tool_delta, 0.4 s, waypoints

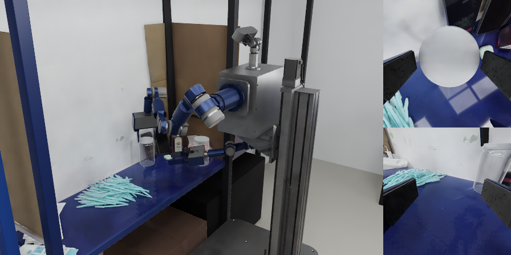R -102 807 1738, -98 17 7, 7 1 100, 86. L -249 748 1880, -12 93 34, 94 0 34, 86. Camera 906, 0 34 94, 100 0 0

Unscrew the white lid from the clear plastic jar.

R500500500500500500500 L500500509500500500460
